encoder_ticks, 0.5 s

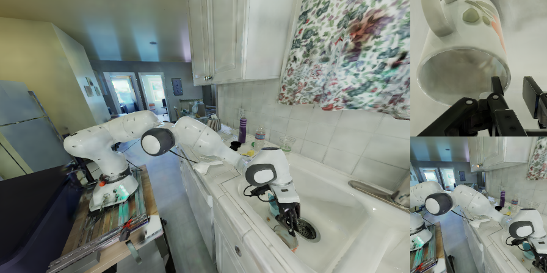R joints -40 75 -8 -48 -17 139 64, 575 -630 107, -2 -42 -91, 100 -5 0, 26. Camera 154 -693 656, 47 79 -39, 84 -54 -6
1594,2902,1957,1497,1849,3628,2779,26

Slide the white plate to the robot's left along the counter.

1649,2636,1948,1236,1802,3614,2713,26
